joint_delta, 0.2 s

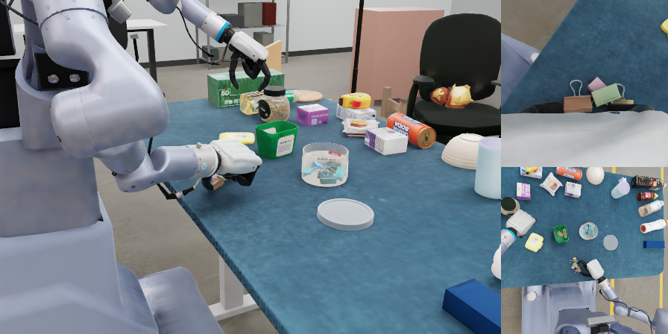R joints 6 -113 17 -89 -95 41 -32, 266 -14 17, -15 74 -66, 89 39 23, 48, tips -21 91 122, -37 131 142, -32 79 89, -45 82 71, -59 81 57. L joints -25 -72 -54 -75 32 -20 71, 448 288 130, -19 -20 -96, 83 -55 -5, 53, tips -3 90 126, 14 134 146, 18 81 91, 33 83 75, 50 82 65. Camera -15 -868 413, 35 86 -38, 93 -38 0

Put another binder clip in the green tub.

R497496499501507495491477t502505494i501491498 L500500500500500500500504t500500500
